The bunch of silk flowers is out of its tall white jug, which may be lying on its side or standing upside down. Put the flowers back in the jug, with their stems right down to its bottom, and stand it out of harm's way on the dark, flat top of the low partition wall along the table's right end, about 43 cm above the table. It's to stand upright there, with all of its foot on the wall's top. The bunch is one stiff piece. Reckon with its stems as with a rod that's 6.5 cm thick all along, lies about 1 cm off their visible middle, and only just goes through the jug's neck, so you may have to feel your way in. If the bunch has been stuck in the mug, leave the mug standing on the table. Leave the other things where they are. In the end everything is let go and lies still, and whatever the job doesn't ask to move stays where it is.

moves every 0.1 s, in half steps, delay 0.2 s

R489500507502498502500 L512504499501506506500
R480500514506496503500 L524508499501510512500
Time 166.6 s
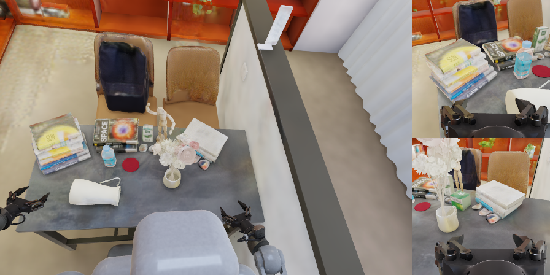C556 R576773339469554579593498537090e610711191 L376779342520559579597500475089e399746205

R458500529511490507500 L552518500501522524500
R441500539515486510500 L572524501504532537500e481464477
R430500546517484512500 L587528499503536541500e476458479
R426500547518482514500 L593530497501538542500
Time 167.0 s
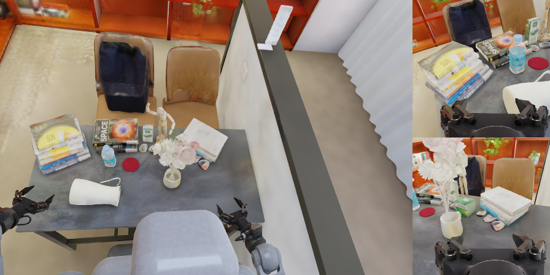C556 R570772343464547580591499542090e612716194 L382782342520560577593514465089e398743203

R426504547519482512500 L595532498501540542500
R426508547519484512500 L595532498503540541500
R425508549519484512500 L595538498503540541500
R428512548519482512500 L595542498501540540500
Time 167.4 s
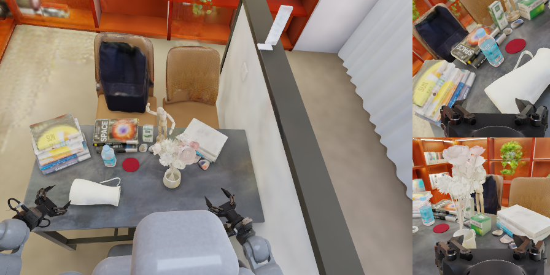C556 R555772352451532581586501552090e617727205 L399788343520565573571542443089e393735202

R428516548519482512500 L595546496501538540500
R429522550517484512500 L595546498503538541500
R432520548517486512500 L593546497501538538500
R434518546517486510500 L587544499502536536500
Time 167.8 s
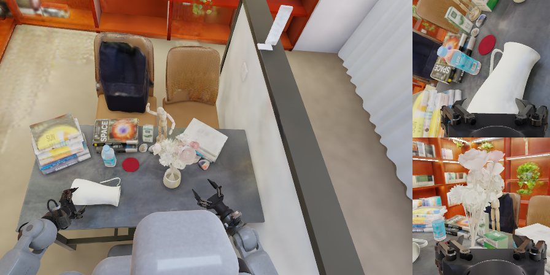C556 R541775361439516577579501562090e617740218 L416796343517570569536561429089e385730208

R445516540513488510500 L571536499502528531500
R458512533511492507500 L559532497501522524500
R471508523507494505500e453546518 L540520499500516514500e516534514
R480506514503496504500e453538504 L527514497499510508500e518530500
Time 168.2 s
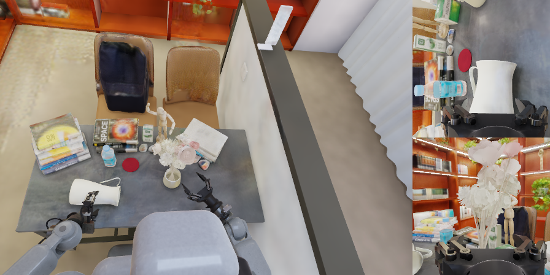C556 R529778369431504572572499569090e612752230 L432804344514573567502567426089e380731218

R497500512 L508506501
R501500506 L502504500
hold
hold
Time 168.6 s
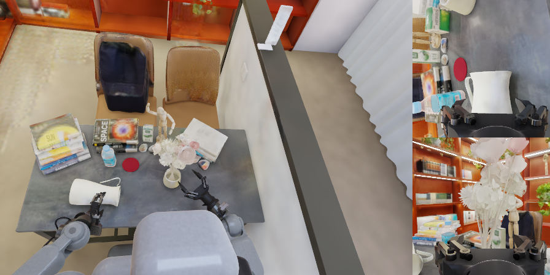C556 R525779371429500571571499571090e606758233 L436806344514574566493567426089e383736220

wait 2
R493500511 L501512506
R483500522 L504520515
R461500540 L506538533
R447500554e435550540 L507552545e541562527
R443494553e421554539 L505554545e541558527
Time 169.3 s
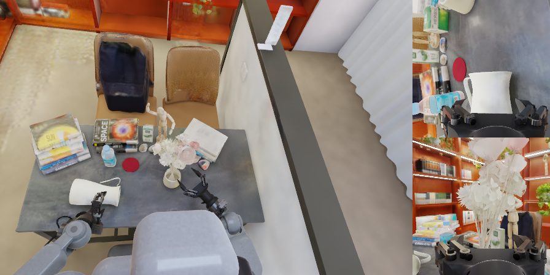C556 R523780374429500571571498571090e604761235 L437809346514574566493567426089e385739222

R449488552 L503550539
R463492540 L500536530
R470498529e449524520 L499526522
R482500518e451520508 L500514516
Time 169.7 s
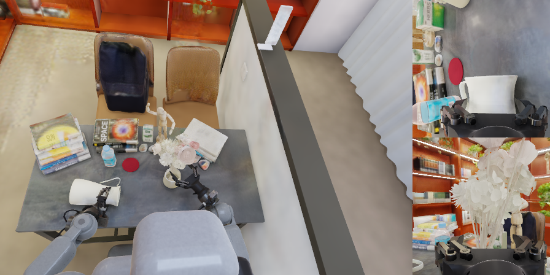C556 R514780383429500571571498571090e593768242 L439818354514574566493567426089e391749226

R490496513 L501510510
R497498506500500500460 L500504504500500502460
R498500502500500498460 L500502502500500502460
R498500500500500500460 L500500500500498500460
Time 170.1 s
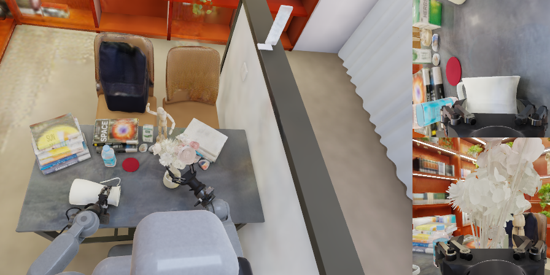C556 R510779387429500571571498571084e586772245 L439822357514574566493567426087e393752229

R500498500500500500460 L500500500500498500460
R500498500500500500460 L500500500500500500460
R500498500500500500460
R500498500500500500460
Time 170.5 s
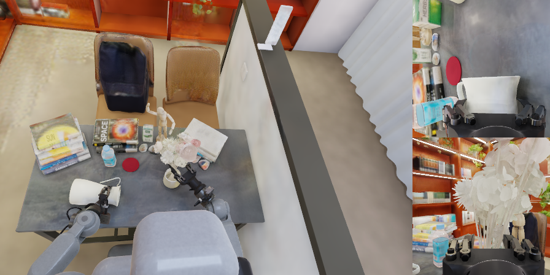C556 R510780388429500571571498571051e586772246 L439822357513574566493567426085e393752229

R500498500500500500460
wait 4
R498494500 L500492500501500494490
R498488500 L502486500500498486490
R498470500 L506468499499498474490
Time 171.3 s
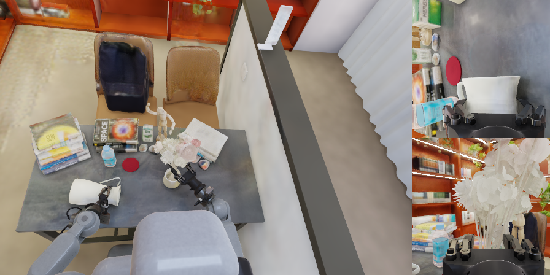C556 R510780388429501571571498571051e586772246 L439822357514574566493567426085e393752229

R500456500e489504495 L510452497501498462490
R504440500e488504497 L508442501501496458490
R502432500 L510440501501496458490
R500424500 L516440500503496456490
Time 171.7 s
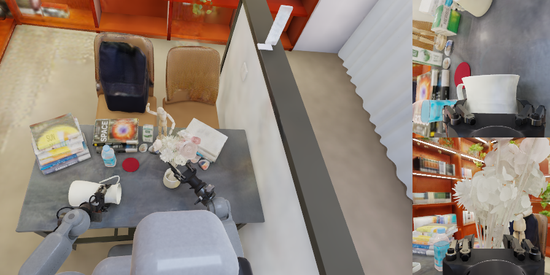C556 R510774388429501570570498571051e586772246 L440815357529570566510566426085e392749225

R502418500 L518440500503496456490
R502410500 L522444503503496456490
R500408496504498500490 L524446503503494458490
R501404492504496500490 L532450502501494456490
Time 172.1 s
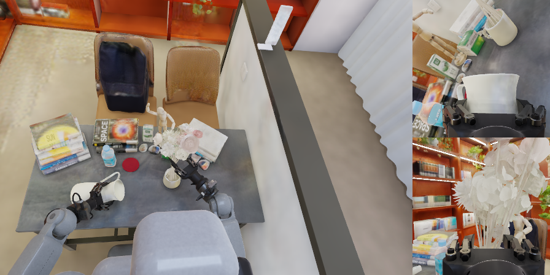C556 R509760387429502570570499571051e586772247 L445803356549556567533559427085e392748220

R501402490504496500490 L538450501503496456490
R498400480504492500490 L546454500505496456490
R497404471504490500490 L552456500505496456490
R496408465504490499490 L563462500506496454490
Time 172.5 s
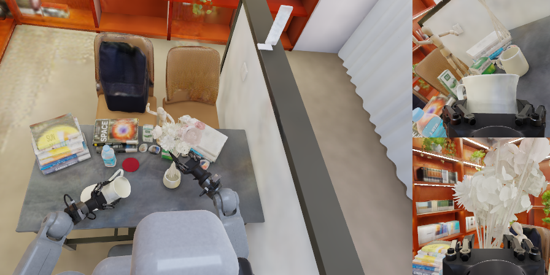C556 R509742385427501568568499573051e588771251 L452794356562537569553546428085e398751217

R493412459504488500490 L569466498506496454490
R490422446504484500490e550478520 L581476496503496456490
R489436440504484500490e561472512 L587478499505496458490
R488460434502484496490 L595482498505496462490
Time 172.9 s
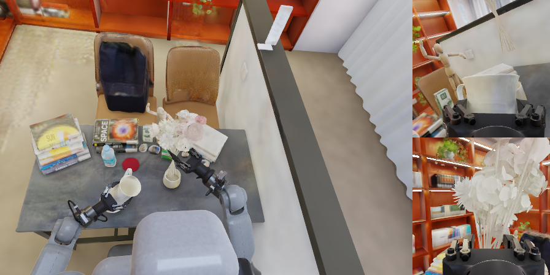C556 R507727378422501562562500578051e591771255 L464788355568516571566530431085e407757214

R486476430500484498490 L597486498506494465490
R488492432502486500490e550468470 L595488498506496470490
R488504434502488500490e557462461 L591496497503496476490
R489526444499488496490 L581494498504496482490
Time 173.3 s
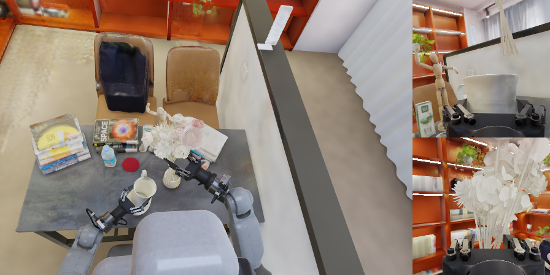C556 R504716362414498551551499586051e601766254 L486787354567493574574510434085e423765213

R490524452498490498490 L577492497504496486490
R496522469 L556494501503496492490
R498522482e529474475 L544496499504496497490e503504510
R501518492e532474488 L526496501e482502512
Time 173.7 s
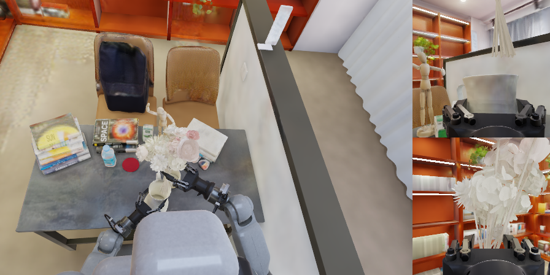C556 R501719352410499544544499590051e608760247 L502788353564486576577503436085e435768213

R499520492 L520494498
R499508496 L508490503
L504490502
L502490502
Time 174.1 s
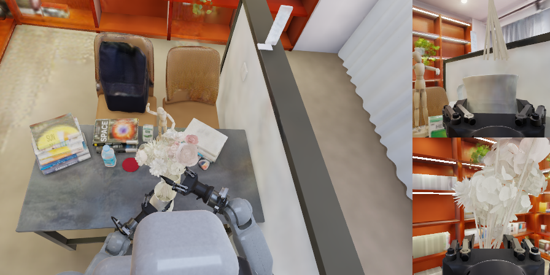C556 R501721350410499544544499590051e612757244 L507789352563485577578503437085e435769214

L501490504
L501490504
L502490502
L502490502
L500492502
L500492502
L500494502
L500496500
hold
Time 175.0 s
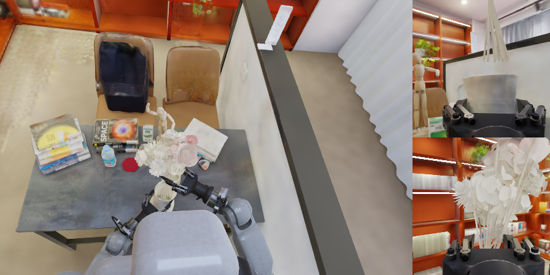C556 R501722350410499544544499590051e612757244 L507788353562484576578503437085e435769214

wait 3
R502506502 L500500500502500496490
R502512502 L498502498507500493490
R502514502 L498510498507500495490
R500512502e512490503 L498512498505500495490e480502518
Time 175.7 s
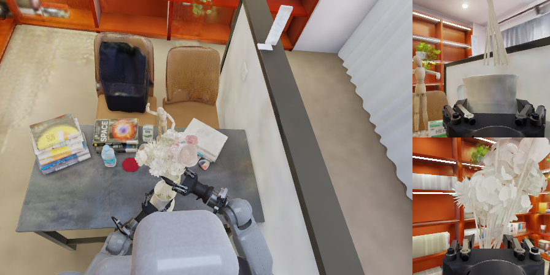C556 R501722350410499545545498589051e612757243 L507787353562481576578503437085e435769215

R500514504e514490504 L500508498505500495490e475502521
R502516502 L500510498504502497490
R502514502 L500512498
R502514502 L500514500
